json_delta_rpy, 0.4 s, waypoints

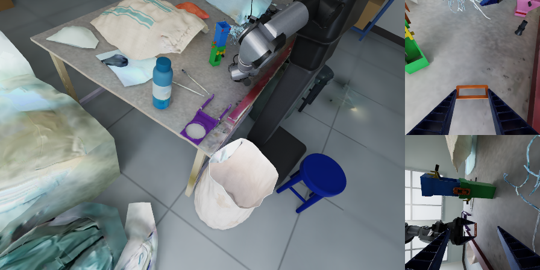R 325 -32 136, 20 94 -26, 15 -29 -94, 79. L 218 157 64, 44 -70 -56, -80 -59 11, 53. Camera -246 1158 868, 29 -51 -81, -72 -67 17

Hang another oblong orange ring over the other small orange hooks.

{"right": {"position": {"x": -1.6, "y": -92.9, "z": -5.8}, "rotation": {"roll": -17.2, "pitch": -3.8, "yaw": 17.2}, "grip": 0.78}, "left": {"position": {"x": 42.3, "y": 24.4, "z": 27.4}, "rotation": {"roll": -4.5, "pitch": 6.1, "yaw": 23.3}, "grip": 0.12}}
